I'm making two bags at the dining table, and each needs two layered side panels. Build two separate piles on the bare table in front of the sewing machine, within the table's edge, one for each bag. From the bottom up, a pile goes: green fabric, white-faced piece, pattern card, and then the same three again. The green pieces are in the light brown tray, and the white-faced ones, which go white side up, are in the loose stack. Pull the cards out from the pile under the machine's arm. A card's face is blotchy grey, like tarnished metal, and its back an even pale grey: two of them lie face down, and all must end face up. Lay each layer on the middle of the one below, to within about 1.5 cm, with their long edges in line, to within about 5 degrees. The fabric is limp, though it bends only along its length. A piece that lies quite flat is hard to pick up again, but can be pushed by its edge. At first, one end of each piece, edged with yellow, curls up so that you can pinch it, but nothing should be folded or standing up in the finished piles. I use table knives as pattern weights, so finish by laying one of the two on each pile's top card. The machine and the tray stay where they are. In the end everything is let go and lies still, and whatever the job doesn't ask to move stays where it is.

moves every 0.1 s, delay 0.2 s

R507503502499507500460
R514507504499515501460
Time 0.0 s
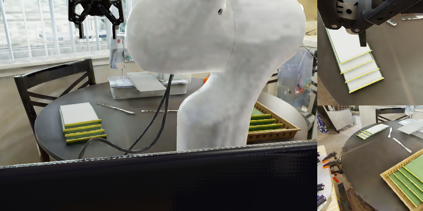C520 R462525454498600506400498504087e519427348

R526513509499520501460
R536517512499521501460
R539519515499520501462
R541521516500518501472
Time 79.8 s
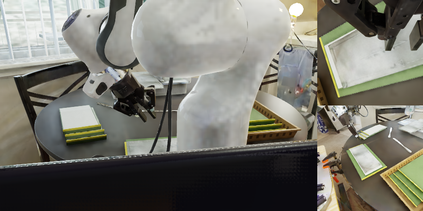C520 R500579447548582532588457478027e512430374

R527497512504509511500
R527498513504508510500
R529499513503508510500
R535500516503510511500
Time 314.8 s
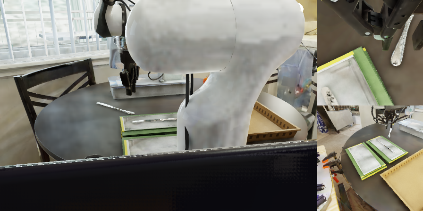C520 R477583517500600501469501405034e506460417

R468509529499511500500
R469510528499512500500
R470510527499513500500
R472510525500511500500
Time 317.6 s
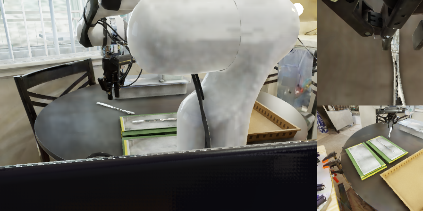C520 R458594534500600500439500421034e495489427

hold
R500508500
R500515499
R499520499
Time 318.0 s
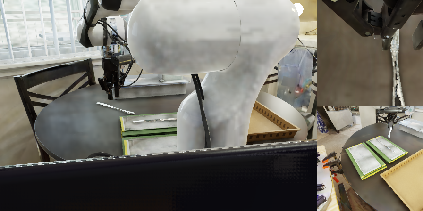C520 R458594534500600500439500421034e495489427

R498518501
R497516503
R497513504
R497511505
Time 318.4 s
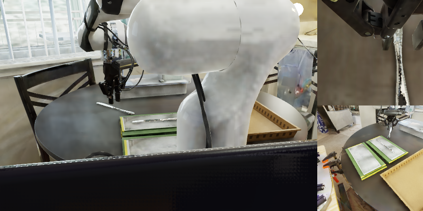C520 R459599533501600498439499421034e495491427

R497511505
R496508506
R496508506
R496509506
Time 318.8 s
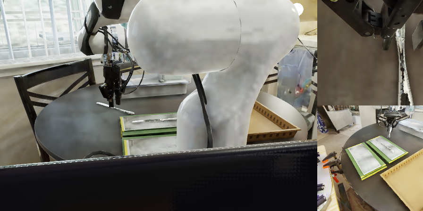C520 R459602533501600498439499421034e495494428

R496508506
R496507506
R496505506
R496503506
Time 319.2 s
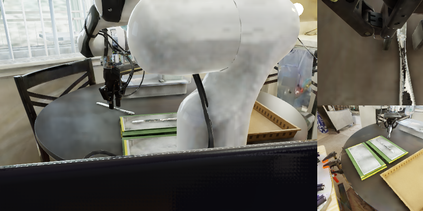C520 R459604533501600497439499421034e495495428

R497502506
R497502506
R497502506
R497502504
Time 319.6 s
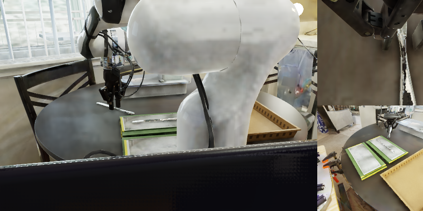C520 R459604533501600498439499420034e495496428

R497502502
R498501500500500500466
R499500499500500500466
R499499499500500500469
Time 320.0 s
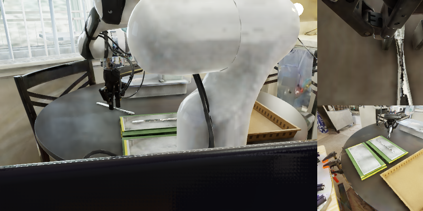C520 R458605534500600500439500421032e495496428

R500499500500501500479
R501499499500501500487
R501499499500501500487
R501499499500500500487
